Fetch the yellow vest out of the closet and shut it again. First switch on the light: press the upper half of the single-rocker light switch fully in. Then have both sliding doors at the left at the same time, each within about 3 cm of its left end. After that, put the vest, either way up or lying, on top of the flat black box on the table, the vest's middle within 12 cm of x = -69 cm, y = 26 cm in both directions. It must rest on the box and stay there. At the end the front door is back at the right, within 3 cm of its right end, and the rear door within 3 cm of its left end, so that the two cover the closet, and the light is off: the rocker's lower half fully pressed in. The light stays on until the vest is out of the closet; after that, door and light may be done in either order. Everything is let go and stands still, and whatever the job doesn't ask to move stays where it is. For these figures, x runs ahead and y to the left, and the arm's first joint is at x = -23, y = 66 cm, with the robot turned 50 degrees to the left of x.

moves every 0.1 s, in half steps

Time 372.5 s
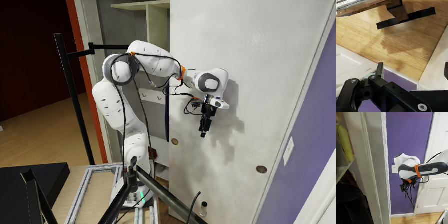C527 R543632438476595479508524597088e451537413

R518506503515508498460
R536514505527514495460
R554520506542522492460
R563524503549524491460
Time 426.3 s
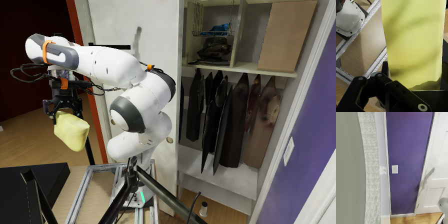C527 R387596407503594465434475429076e481549367

R416536491499468510490
R416540494496472509490
R415542497494474509490
R415542497492474510490
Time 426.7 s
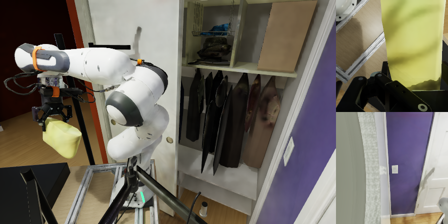C527 R375603406501594465441472424076e476546371

R415542497490478511490
R413542498489480512490
R415542499488484510490
R414544502488486510490
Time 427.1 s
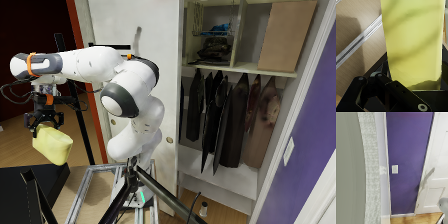C527 R363611405498592460445466424076e470542378

R412546503487488513490
R413544505487490513490
R412544506487494513490
R412544506487496513490
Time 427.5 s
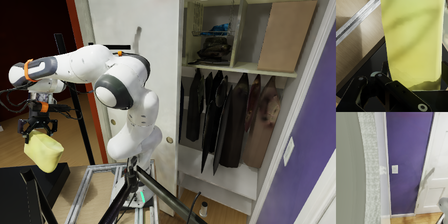C527 R351619405492589455445458428076e463539386

R411544504488496515490
R409544503488498515490
R408544501488500515490
R410544500488500515490
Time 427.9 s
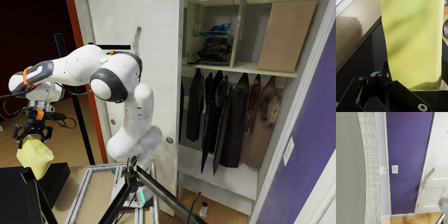C527 R339628406484586451443452433076e456537394

R408546501488504515490
R407546499488506515490
R406546497490508514490
R407546495491512513490
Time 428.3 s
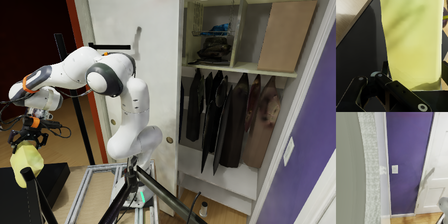C527 R328636407475583450441446441076e449537404

R406548493491514513490
R406548490494516513490
R408552489496516512490
R410556488495518510490
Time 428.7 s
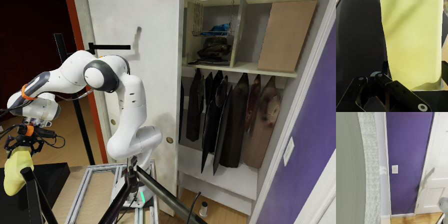C527 R317645408464581453435442450076e442539414

R412556484495518510490
R419564485496518509490
R424572484498518508490
R430572483499516506490
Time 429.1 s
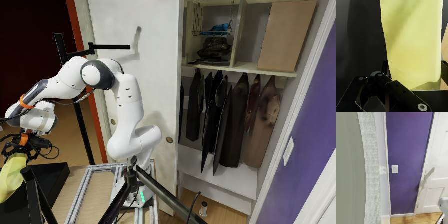C527 R308656409455579459430440461076e433543423

R446580482499510503490
R459586483501506502490
R471592488502502499490
R476594489503500498490
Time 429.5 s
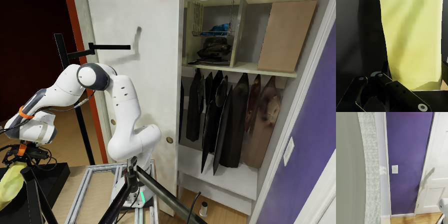C527 R305669408453580462426441469076e425549430

R478576488
R475558487504492502490
R474542485505490504490
R475534487505488504490
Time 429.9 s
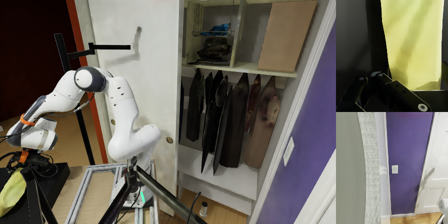C527 R305678408453580463423442472075e420554435

R478534488506486506490
R480536487506486506490
R483530487506486506514
R483522485508484505513
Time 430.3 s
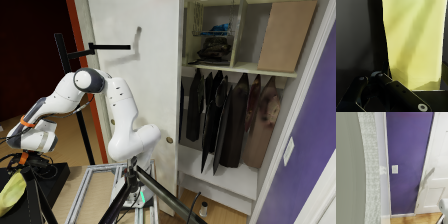C527 R304680408453580463423442473078e418556437

R488522484508484505513
R489520486508484505507
R487516487508484505500
R487512487508484505500
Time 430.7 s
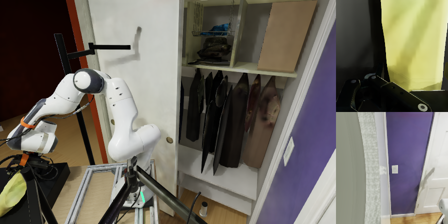C527 R303682408453580463424442471088e417557437

R487508487505486504500
R489506490502490503500
R495504496501494502500
hold
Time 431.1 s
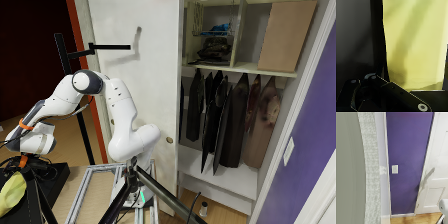C527 R302682406453580462427441466088e415558437

R503502501
R515480509
R525456517
R538432526
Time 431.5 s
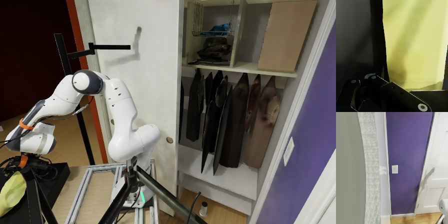C527 R301682407453580462427441466088e416558437

R549410533
R563396536
R574392536501502497500
R591386532504510495500
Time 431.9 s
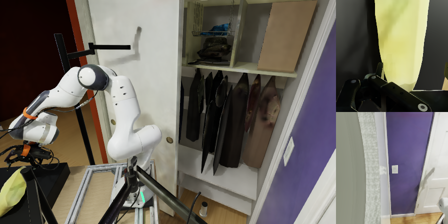C527 R304668413452579461428439466088e425550434

R605380531506516494500
R594414521506514491500
R578450512509510492500
R561484507506508491500
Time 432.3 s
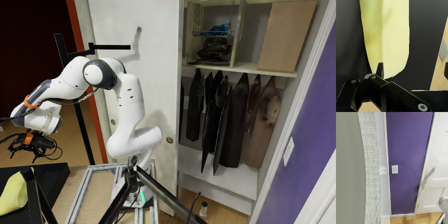C527 R311655416450580466427440468088e437541422

R547502499502506492500
R535508499497506492500
R529506501497506495500
R522502501498506497500
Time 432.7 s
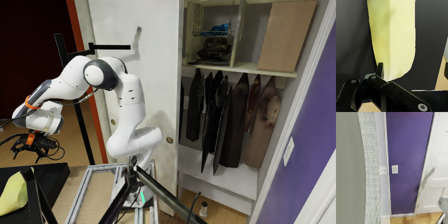C527 R315656416452581466425442469088e439540418

R514498500
R508494497
R502494496
R499496498
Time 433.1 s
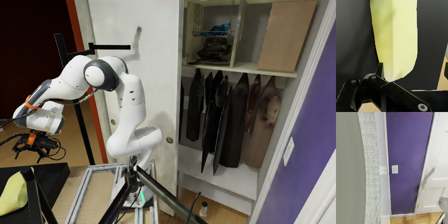C527 R317656416452581467424443470088e440539416

hold
hold
hold
hold
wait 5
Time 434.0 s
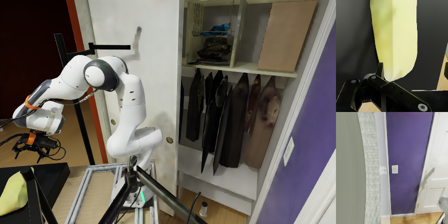C527 R317655416452581467424443470088e441539415

hold
hold
R496498500
R497498502
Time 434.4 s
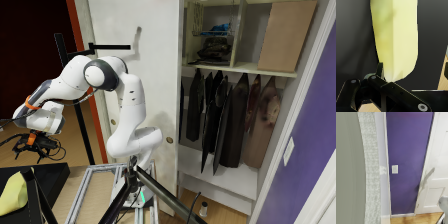C527 R317656416452581467424443470088e440539416

R497496502
R497496502
R523504495500500496460
R551512487501500490460
R580522481502500485460
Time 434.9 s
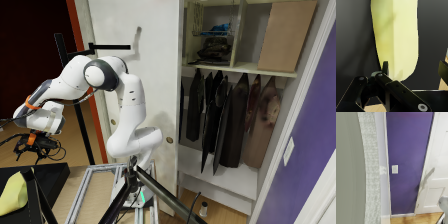C527 R318657415453581465423443471070e441539415

R602526481505502482460
R614526483509502480460
R620526488512504481460
R622528492512504481460
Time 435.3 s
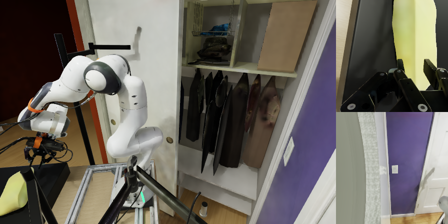C527 R331661411460585465418450471030e446538405

R622528494512506481465
R622528499511506484475
R620528503511506484485
R619526508510506486495
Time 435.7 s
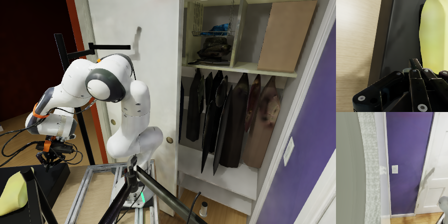C527 R346666410467589467414457471000e452538393

R615524518509508487500
R613524526507508489500
R610522532507508489500
R605522540505508492500
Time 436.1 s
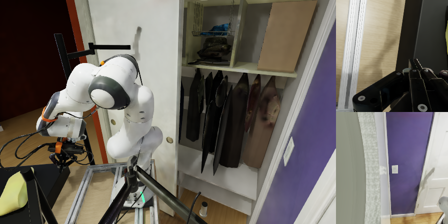C527 R360670414472591470410464474000e457540384

R603520547503508493500
R599520549501508494500
R593518555498508497500
R589518562496510498500
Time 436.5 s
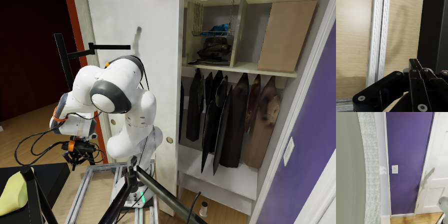C527 R372673421473592470408466480000e460540381

R586518569492510498500
R580516575491512501500
R578516579489512502500e474494519
R576516580489512502500
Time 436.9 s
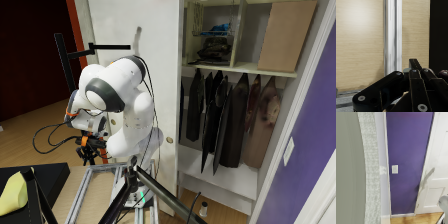C527 R382675432469590469407464489000e459540383

R575518578488514503500
R571518576487518506500
R570520574485520507500
R569520572488522510500
